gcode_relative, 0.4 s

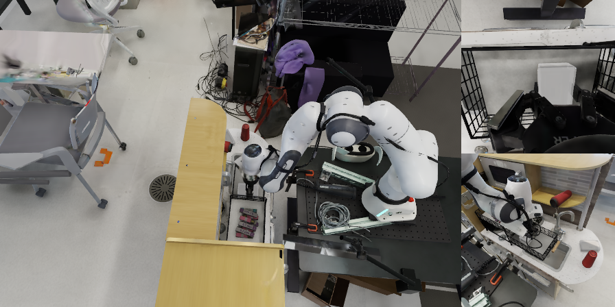R 558 -40 68, -2 6 -100, -3 100 6, 62. Camera 572 594 1469, 6 -51 -86, -99 -12 0

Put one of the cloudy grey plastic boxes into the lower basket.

G91 G1 X-0.4 Y0.0 Z0.3 A0.0 B0.0 C0.0 S21.7
